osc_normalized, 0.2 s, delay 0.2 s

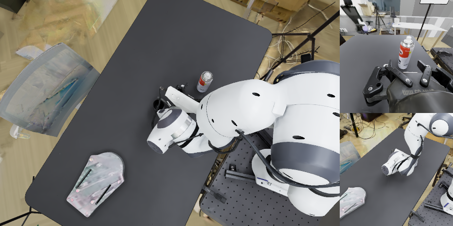R 444 -106 106, 1 -91 -42, -100 -1 0, 87. Camera 382 203 973, 11 -17 -98, -84 -55 0

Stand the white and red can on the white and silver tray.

[-0.004, 0.000, 0.001, 0.000, 0.000, 0.000, -1.00]
